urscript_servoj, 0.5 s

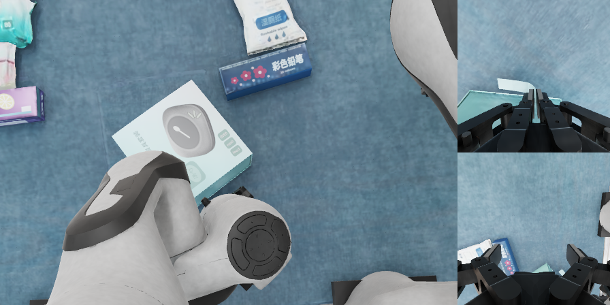R joints -1 -41 1 -154 1 112 46, 326 -249 316, -1 1 -100, -100 3 1, 85. L joints 4 -14 -69 -175 8 167 20, 175 28 59, 21 16 -96, -67 74 -3, 3. Camera 71 9 903, 24 -1 -97, -6 -100 0
servoj([-0.0162, -0.7130, 0.0103, -2.6878, 0.0141, 1.9629, 0.8023]) # right
rq_move(0) # right
servoj([0.0616, -0.2493, -1.2073, -3.0569, 0.1433, 2.9097, 0.3431]) # left
rq_move(245) # left

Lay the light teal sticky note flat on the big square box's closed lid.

servoj([-0.0499, -0.2829, -1.1115, -3.0597, 0.1027, 2.8750, 0.3927]) # left
rq_move(255) # left
